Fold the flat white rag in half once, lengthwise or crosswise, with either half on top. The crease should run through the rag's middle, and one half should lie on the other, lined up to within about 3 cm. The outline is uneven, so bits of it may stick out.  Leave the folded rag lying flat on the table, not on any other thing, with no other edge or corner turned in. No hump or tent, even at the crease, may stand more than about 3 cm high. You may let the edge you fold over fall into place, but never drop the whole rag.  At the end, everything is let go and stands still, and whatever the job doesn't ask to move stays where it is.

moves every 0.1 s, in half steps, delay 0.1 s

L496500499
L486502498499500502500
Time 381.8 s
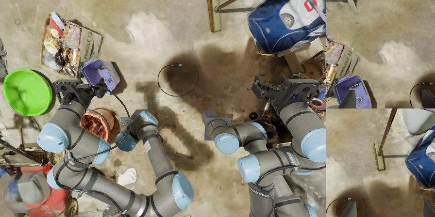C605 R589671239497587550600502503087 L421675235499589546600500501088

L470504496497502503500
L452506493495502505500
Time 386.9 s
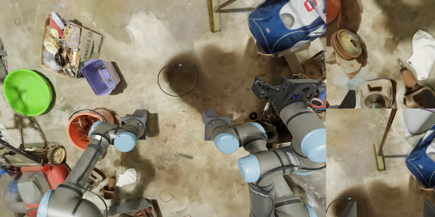C605 R589671239497587550600502503087 L362759004502599511571506429088

L599652378493518504500
L642706349488524505500
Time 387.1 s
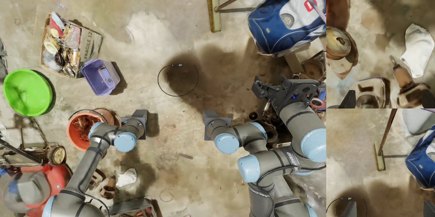C605 R589671239497587550600502503087 L369770000501600509567506426088

L640694380489522503500
L629670410491520502500
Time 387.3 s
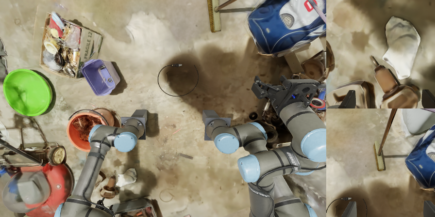C605 R589671239497587550600502503087 L382789000500600505561504421088

L611644438494516500500
L586606460494512500500
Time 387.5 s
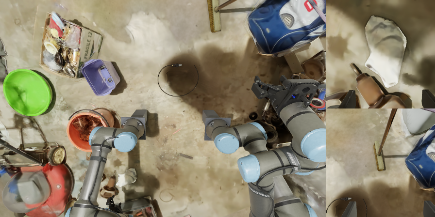C605 R589671239497587550600502503087 L393804000500600503556502417088

L552566477496508501500
L522528490
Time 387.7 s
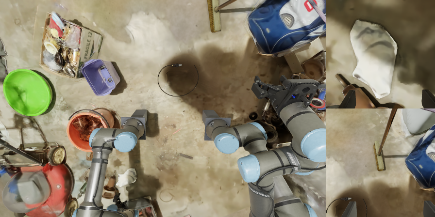C605 R589671239497587550600502503087 L401813000500600501553501415088

L505508497
hold
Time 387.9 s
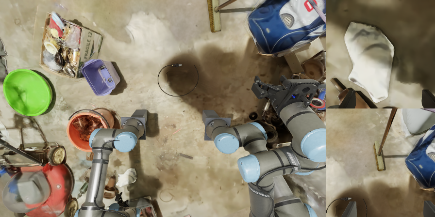C605 R589671239497587550600502503087 L402815000500600500552500415088

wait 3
L504524495
L516584488500498500500
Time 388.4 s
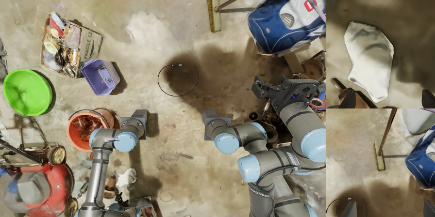C605 R589671239497587550600502503087 L402816000500600500552500415088

L533658485
L544704492500496500500
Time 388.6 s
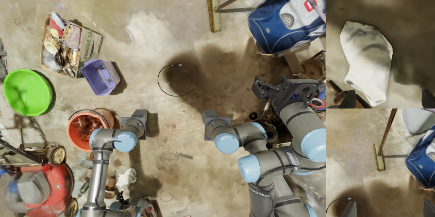C605 R589671239497587550600502503087 L404824000500600500553500415088

L541700503
L528644510500496500500
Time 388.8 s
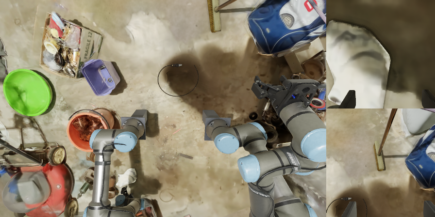C605 R589671239497587550600502503087 L408843000500600500554500416088

L512570508
L503518503
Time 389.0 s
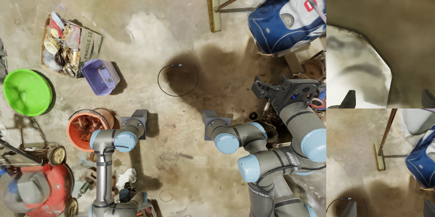C605 R589671239497587550600502503087 L410856000500600500554500416088

hold
hold
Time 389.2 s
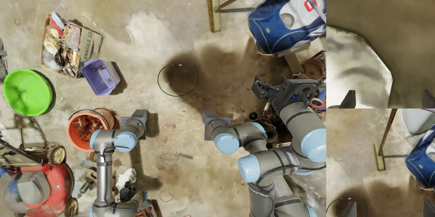C605 R589671239497587550600502503087 L411857000500600500555500416088

hold
L498510499500502500482
L498518499500502500482
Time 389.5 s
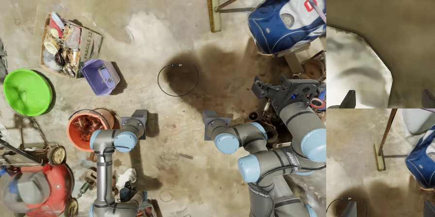C605 R589671239497587550600502503087 L411857000500600500555500416087

L498522499500502500479
L498516499500500500495
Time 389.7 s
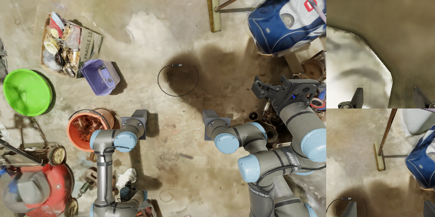C605 R589671239497587550600502503087 L411859000500600500554500416070

L498510499500500500460
L498504499500500500460
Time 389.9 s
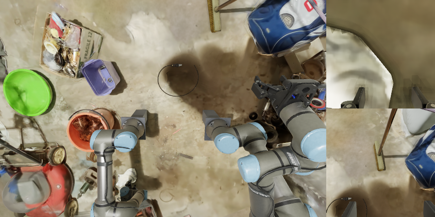C605 R589671239497587550600502503087 L411860000500600500554500416065

L498500501500500500460
L498500501500500500460
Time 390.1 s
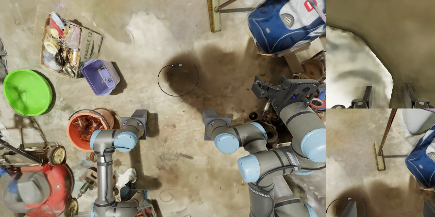C605 R589671239497587550600502503087 L410860000500600500554500416038

L500500500500500500470
L502500501500502500478
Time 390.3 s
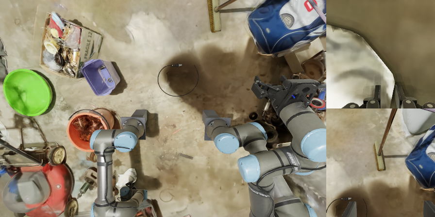C605 R589671239497587550600502503087 L410860000500600500554500416016

L501500502500502500491
L501500502500500500491
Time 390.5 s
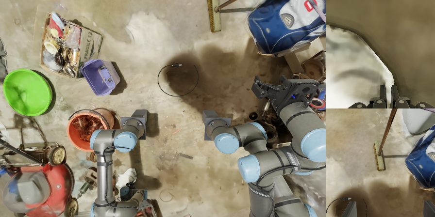C605 R589671239497587550600502503087 L410860000500600500554500416009

L500500500500500500491
hold
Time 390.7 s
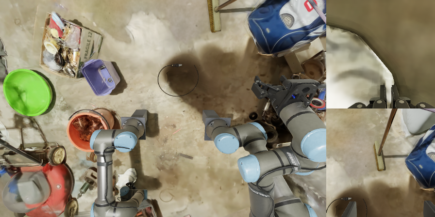C605 R589671239497587550600502503087 L410860000500600500554500416009

hold
hold
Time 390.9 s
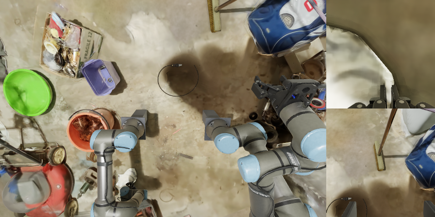C605 R589671239497587550600502503087 L410860000500600500554500416009

hold
L500488500
L500476500
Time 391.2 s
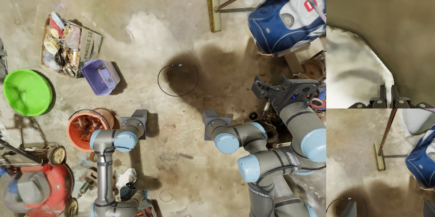C605 R589671239497587550600502503087 L410860000500600500554500416009

L500470500
L506474493502500499491
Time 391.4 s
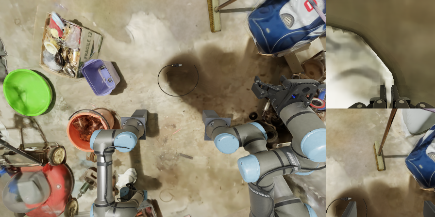C605 R589671239497587550600502503087 L410858000500600500554500416009

L512478489503500497491
L515478483504498495491
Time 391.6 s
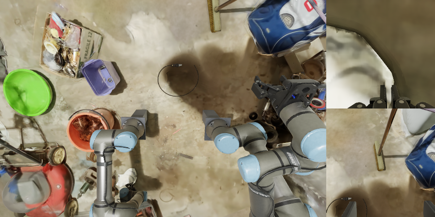C605 R589671239497587550600502503087 L411856000500600501554501416009

L515476483502498494491
L513474483504498493491
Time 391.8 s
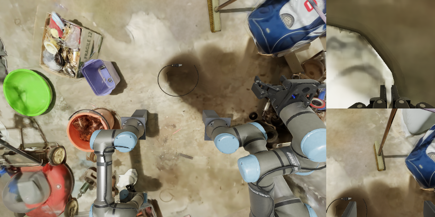C605 R589671239497587550600502503087 L412854000502600502554501416009

L513472485504498493491
L507470490505498491491
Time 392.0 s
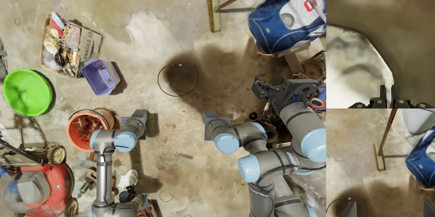C605 R589671239497587550600502503087 L413852000504600503555501416009

L501470496505496491491
L493470504505496491491
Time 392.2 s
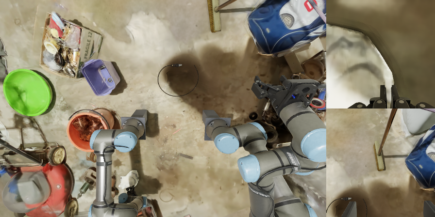C605 R589671239497587550600502503087 L414850000507600505555500417009

L488472507504494493491
L485476510504494495491
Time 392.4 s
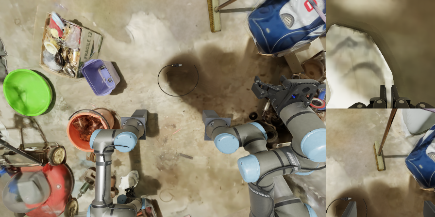C605 R589671239497587550600502503087 L414847000509599507557500418009

L484480512504494495491
L492488508
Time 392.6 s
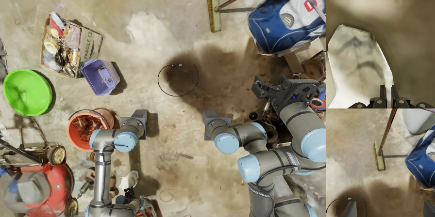C605 R589671239497587550600502503087 L412845000511599508559500419009

L495494505
hold
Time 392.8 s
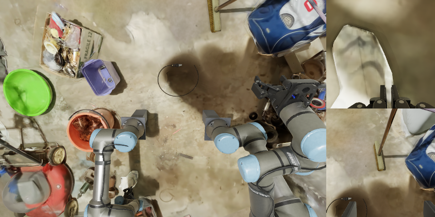C605 R589671239497587550600502503087 L411844000512599509559500419009

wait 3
L495492505502498499491
L491488510503494497491
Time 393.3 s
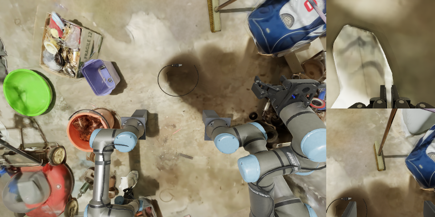C605 R589671239497587550600502503087 L411844000512599509559500419009

L486486513504492495491
L486488513504492495491
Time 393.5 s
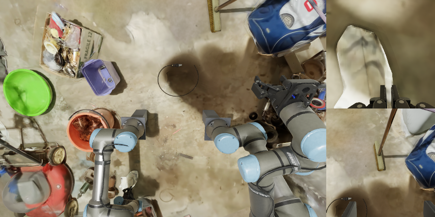C605 R589671239497587550600502503087 L410843000513599510561500421009

L485490515503494497491
L486490513503492497491
